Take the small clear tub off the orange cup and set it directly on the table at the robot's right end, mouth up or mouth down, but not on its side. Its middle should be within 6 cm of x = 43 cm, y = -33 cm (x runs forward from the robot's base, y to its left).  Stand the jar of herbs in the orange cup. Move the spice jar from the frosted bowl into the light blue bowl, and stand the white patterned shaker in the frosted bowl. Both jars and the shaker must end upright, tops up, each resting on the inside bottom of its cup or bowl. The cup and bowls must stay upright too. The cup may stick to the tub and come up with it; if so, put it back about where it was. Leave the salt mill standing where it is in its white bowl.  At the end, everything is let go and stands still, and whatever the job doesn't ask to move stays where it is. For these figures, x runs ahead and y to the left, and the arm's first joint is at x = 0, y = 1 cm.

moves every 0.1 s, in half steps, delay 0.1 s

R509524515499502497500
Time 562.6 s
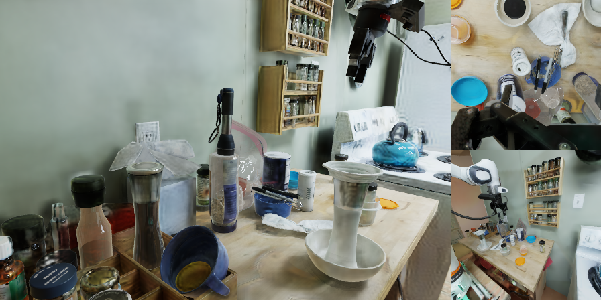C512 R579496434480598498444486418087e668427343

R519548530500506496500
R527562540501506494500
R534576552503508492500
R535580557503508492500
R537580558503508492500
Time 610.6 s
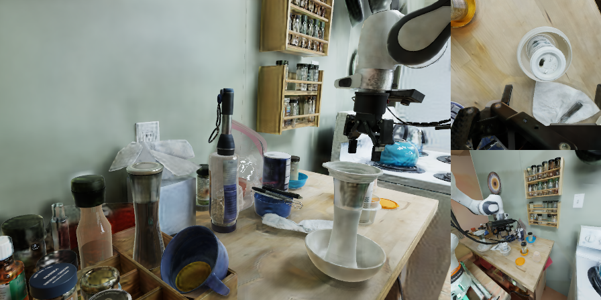C512 R590544432499600498522498402086e672427363

R512488500
R506492499
R502498497
R500502496
R500506496
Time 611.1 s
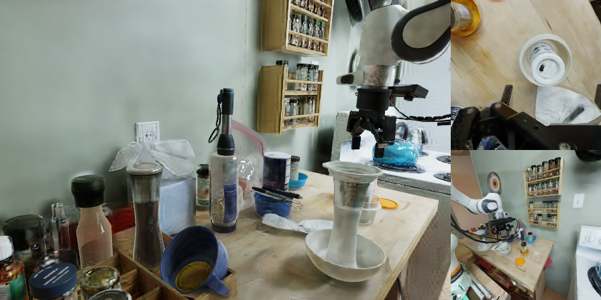C512 R592542433500600500520500402086e674427361

R499506497
R498504499
hold
hold
hold
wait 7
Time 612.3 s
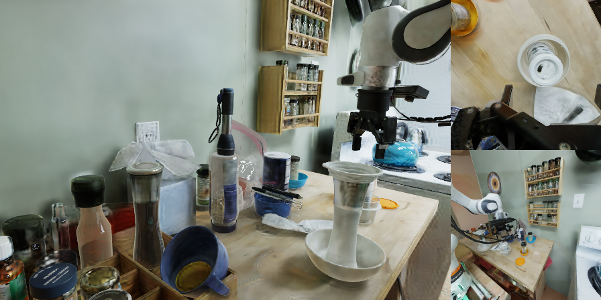C512 R592542432500600500520500402086e674427361

hold
hold
hold
hold
hold
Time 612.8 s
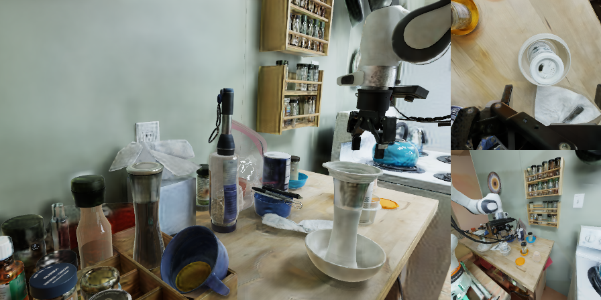C512 R592542432500600500520500402086e674427361

done
